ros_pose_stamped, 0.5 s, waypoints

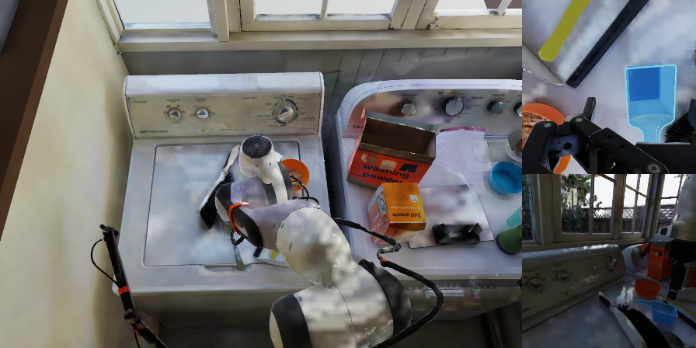R 507 289 105, 4 1 -100, -46 89 -1, 83. Camera 16 155 1239, 46 11 -88, 24 -97 0
pose: {position: {x: 0.5073, y: 0.2888, z: 0.1053}, orientation: {x: -0.235, y: 0.972, z: 0.001, w: 0.019}}
gripper: {position: 0.0833}

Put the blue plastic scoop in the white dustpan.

pose: {position: {x: 0.5162, y: 0.3157, z: 0.1053}, orientation: {x: -0.302, y: 0.953, z: 0.002, w: 0.008}}
gripper: {position: 0.0828}
